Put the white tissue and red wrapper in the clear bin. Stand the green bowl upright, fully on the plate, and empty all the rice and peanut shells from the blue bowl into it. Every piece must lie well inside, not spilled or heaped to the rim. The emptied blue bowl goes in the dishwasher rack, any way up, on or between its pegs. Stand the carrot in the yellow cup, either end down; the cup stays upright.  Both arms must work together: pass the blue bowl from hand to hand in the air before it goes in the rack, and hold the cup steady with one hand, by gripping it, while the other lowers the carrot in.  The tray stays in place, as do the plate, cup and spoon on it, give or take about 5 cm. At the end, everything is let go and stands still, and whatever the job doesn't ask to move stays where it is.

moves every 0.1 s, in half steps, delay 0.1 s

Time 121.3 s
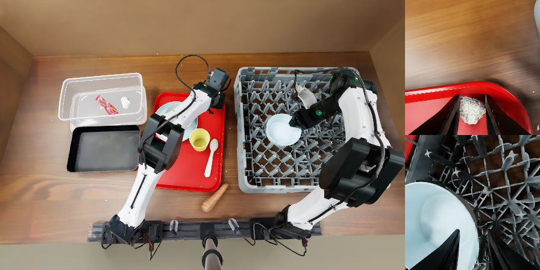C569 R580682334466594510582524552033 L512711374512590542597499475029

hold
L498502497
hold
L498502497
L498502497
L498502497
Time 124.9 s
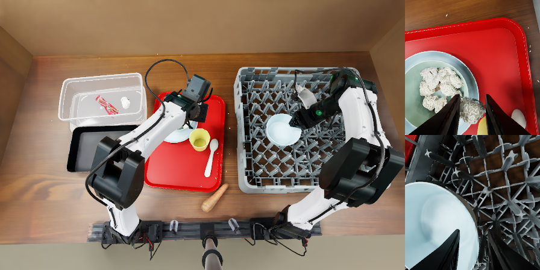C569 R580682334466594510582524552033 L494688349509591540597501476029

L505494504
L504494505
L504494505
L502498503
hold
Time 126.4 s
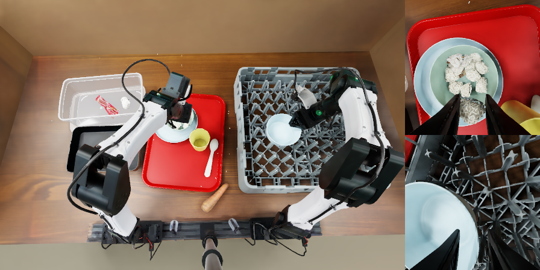C569 R580682334466594510582524552033 L479685345509593535597500476029

L467518465490508503500
L483518470491506502500
L491520474491504502500
L495520476493504500500
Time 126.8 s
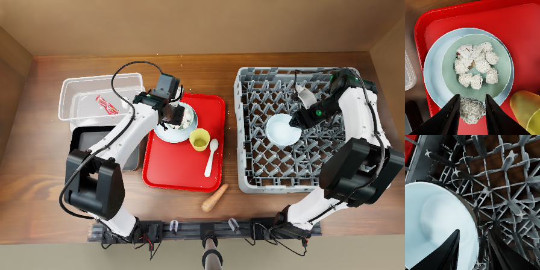C569 R580682334466594510582524552033 L474685343509594532596500473029

L495518476494502502500
L493518478494502502500
L495516479494500502500
L497512485
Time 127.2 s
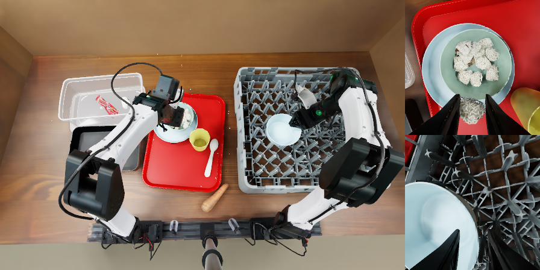C569 R580682334466594510582524552033 L474687341509595531596499472029

L498508491
L499504496
hold
hold
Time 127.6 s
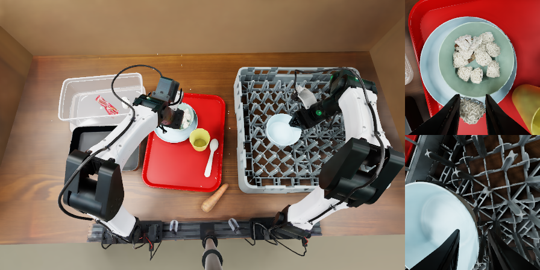C569 R580682334466594510582524552033 L473688340509595529596499472029

hold
L502506506
L501512512502500499500
L503530525
L503548538504500499500
L502572540
L500592534494502502500
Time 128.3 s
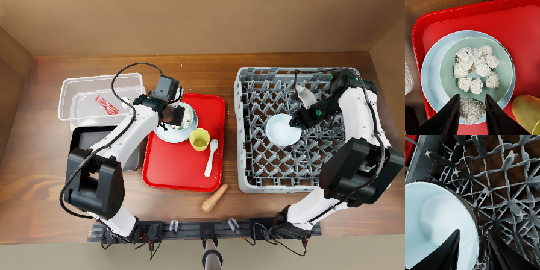C569 R580682334466594510582524552033 L474688345511593535596499473029

L499590523492502503500
L499580516492502503500
L499562506492502503500
L498552501494502502500
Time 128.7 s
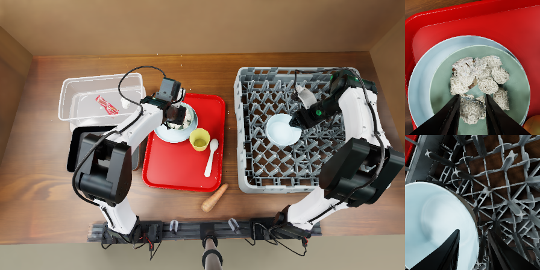C569 R580682334466594510582524552033 L475698350511593535596499472029

L497542500494500502500
L496538498492500503500
L496536498492500503514
L496534498494500502511
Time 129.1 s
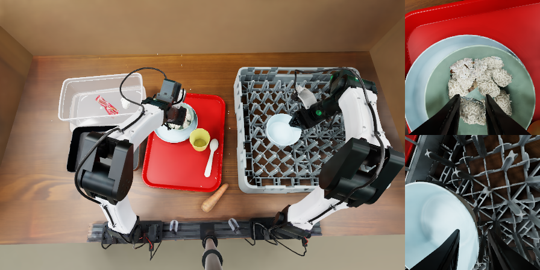C569 R580682334466594510582524552033 L475700350511593535596499472032

L496532498494500502505
L496532498494500502500
L496526498494500502500
L499516498
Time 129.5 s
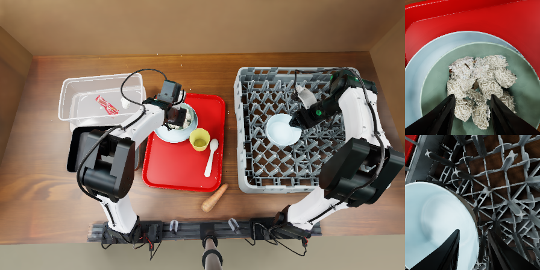C569 R580682334466594510582524552033 L475703350511594533596499472041

L500504500
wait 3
R502492499 L500494500
R502482499 L500488500
R507460500 L500472497
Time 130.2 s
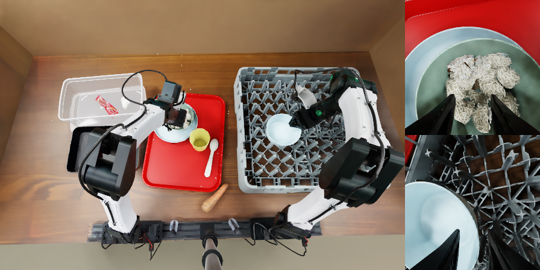C569 R580682334466594509582525551033 L475704349510594532596499472041

R516438505 L500458497
R516420505508496497500 L504434499505502496500
R512416499506490495500 L506408505512502493500
R484434482507474492500 L510392500523508481506
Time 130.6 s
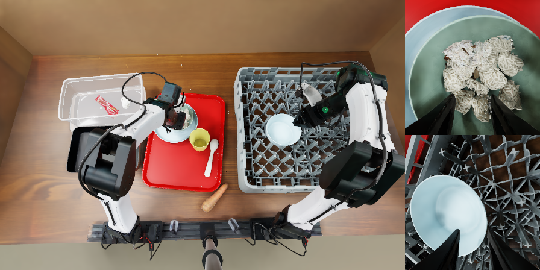C569 R581674331465593505582528551033 L473704345509596526596499472041

R461452467506460488500 L512388493533514471506
R426476440502438486505 L510410460540526456515
R395498421498422484505 L509440428542536449512
R380516404494412482506 L513460406547548446519
